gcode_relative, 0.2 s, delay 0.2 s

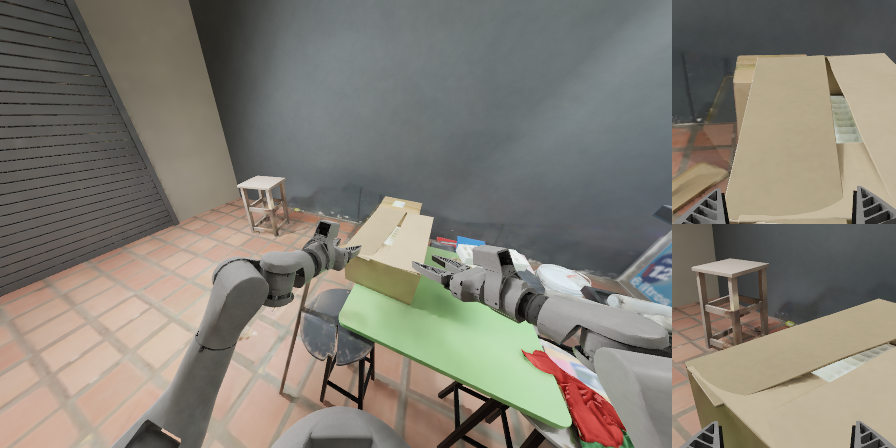R 482 -251 276, 87 35 -34, 37 -93 0, 69. L 567 -21 276, 81 -44 -39, -48 -88 -1, 69. Base. Camera 43 23 665, 86 0 -50, 0 -100 0

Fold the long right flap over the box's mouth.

M2
